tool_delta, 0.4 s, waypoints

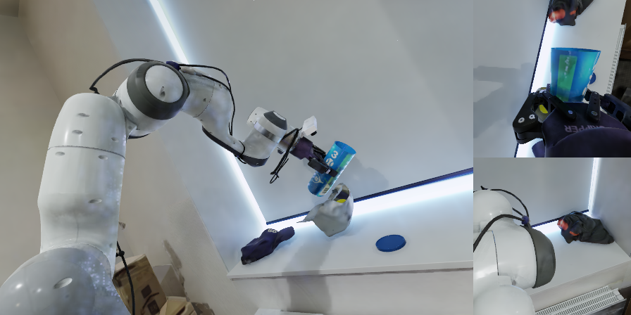R 300 164 824, 50 87 0, -45 26 -85, 76. Camera 410, 2 -3 100, 89 45 0

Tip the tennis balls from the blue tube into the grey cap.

R535539511501519490460
